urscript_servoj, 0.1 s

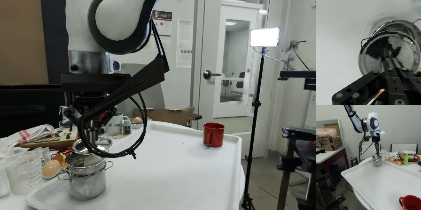R joints 7 45 5 -97 -15 145 65, 678 126 142, 7 -5 -100, 68 73 2, 3. Camera 345 485 323, 38 -90 -20, -92 -39 1
servoj([0.1158, 0.7856, 0.0840, -1.6852, -0.2543, 2.5238, 1.1309])
rq_move(247)

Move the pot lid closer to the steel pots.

servoj([0.0046, 0.6633, 0.1266, -1.8496, -0.2329, 2.5465, 0.9757])
rq_move(255)
